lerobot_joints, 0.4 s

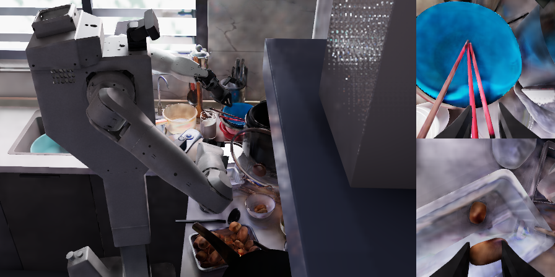R joints -53 -29 100 105 -69 -46 -31, 416 109 85, 33 35 -88, 90 -41 17, 31. L joints -11 72 -10 -117 113 19 -53, 500 442 236, 56 13 -82, 41 -90 13, 25. Camera 150 -1466 1356, 11 82 -56, 99 -13 0
{"right_j1.pos": -53.4, "right_j2.pos": -29.0, "right_j3.pos": 99.5, "right_j4.pos": 105.0, "right_j5.pos": -68.9, "right_j6.pos": -45.7, "right_j7.pos": -31.3, "right_grip.pos": 34, "left_j1.pos": -11.2, "left_j2.pos": 72.5, "left_j3.pos": -9.7, "left_j4.pos": -117.2, "left_j5.pos": 112.8, "left_j6.pos": 19.3, "left_j7.pos": -53.0, "left_grip.pos": 28}

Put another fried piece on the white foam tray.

{"right_j1.pos": -53.2, "right_j2.pos": -28.2, "right_j3.pos": 99.8, "right_j4.pos": 103.8, "right_j5.pos": -68.4, "right_j6.pos": -45.2, "right_j7.pos": -31.1, "right_grip.pos": 31, "left_j1.pos": -11.2, "left_j2.pos": 72.5, "left_j3.pos": -9.7, "left_j4.pos": -117.2, "left_j5.pos": 112.8, "left_j6.pos": 19.3, "left_j7.pos": -53.0, "left_grip.pos": 29}
